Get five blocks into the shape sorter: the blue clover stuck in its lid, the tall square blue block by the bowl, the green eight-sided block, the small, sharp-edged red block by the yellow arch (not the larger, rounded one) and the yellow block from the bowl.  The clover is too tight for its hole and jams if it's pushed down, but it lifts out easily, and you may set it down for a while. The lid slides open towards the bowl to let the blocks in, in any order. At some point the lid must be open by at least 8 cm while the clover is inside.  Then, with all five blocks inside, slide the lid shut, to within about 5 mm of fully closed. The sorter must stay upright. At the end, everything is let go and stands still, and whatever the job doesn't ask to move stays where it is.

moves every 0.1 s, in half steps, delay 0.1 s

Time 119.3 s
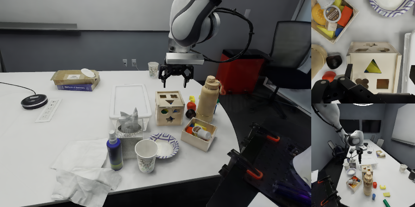C534 R523593418500600500400500494088e586453353

hold
hold
hold
hold
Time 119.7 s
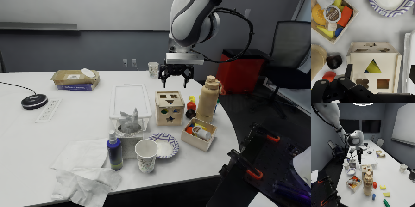C534 R523593418500600500400500494088e586453353

hold
hold
hold
hold
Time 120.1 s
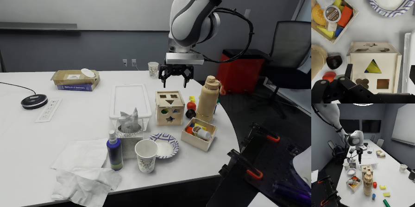C534 R523593418500600500400500494088e586453353

done
